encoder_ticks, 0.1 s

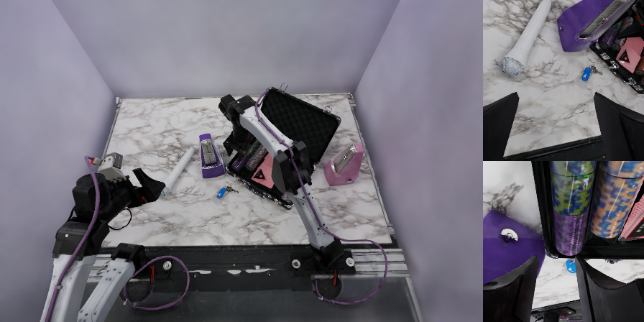R joints 33 142 140 -85 1 68, 383 -20 82, 4 2 -100, -57 -82 -4, 40. L joints -8 29 43 -43 10 -26, 197 237 216, 82 -28 -50, -4 -89 45, 84. Camera -124 -47 905, 50 1 -86, -2 -100 -2
2421,3663,3639,1085,2064,2822,40,1961,2376,2541,1555,2162,1753,84

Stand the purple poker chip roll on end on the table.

2416,3699,3693,1028,2047,2823,40,1961,2376,2541,1555,2162,1753,84
